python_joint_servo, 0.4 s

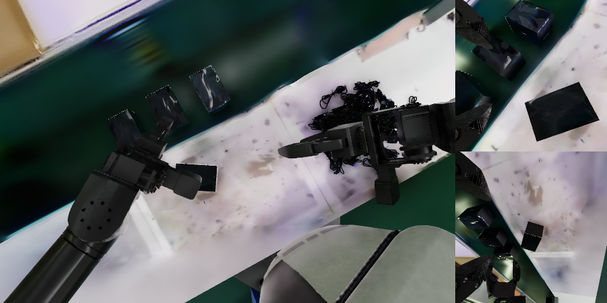R joints -77 -89 108 -150 42 -6 27, 256 -82 214, 28 66 -70, 11 70 70, 92. L joints -83 63 -107 -121 -23 11 -54, 423 176 117, 25 -17 -95, -54 80 -28, 92. Camera 292 55 890, 3 -2 -100, -48 -88 0
right.servo_j([-1.336, -1.558, 1.876, -2.625, 0.728, -0.110, 0.479])
right.gripper.move(0.092)
left.servo_j([-1.441, 1.101, -1.867, -2.104, -0.397, 0.196, -0.942])
left.gripper.move(0.092)

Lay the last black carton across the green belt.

left.servo_j([-1.430, 1.094, -1.867, -2.240, -0.040, 0.488, -0.999])
